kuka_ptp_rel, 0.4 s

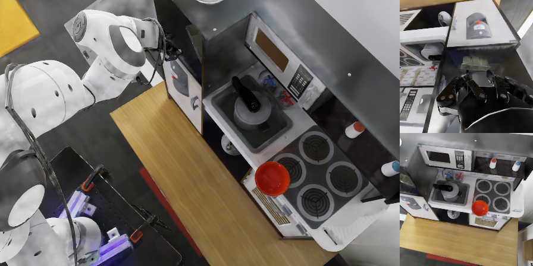R joints -8 6 22 -126 -68 156 87, 645 141 195, 66 -19 -73, 28 96 0, 55. Camera 269 -296 1056, 23 21 -95, 67 -74 0

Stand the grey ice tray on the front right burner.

PTP_REL {A1 -0.11, A2 0.13, A3 0.13, A4 0.10, A5 -0.02, A6 -0.08, A7 -0.01}
GRIP(54.6)
